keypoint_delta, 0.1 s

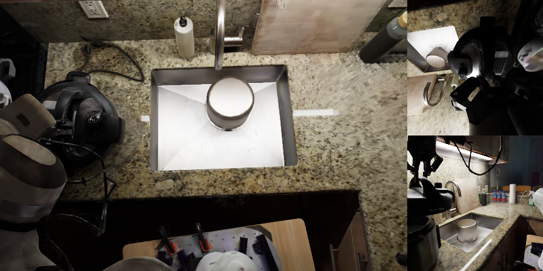R -333 625 177, -2 91 42, -100 -5 7, 23. Camera 989, 0 97 23, 100 0 0

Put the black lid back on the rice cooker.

R455519545479504488525507484
